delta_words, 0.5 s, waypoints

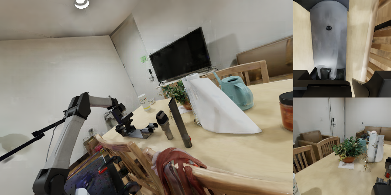R -325 355 726, 14 98 -11, -58 -1 -82, 56. Camera 394, -10 22 97, 92 40 0

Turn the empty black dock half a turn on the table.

R left 1 near 1 tipaway 0 close 56
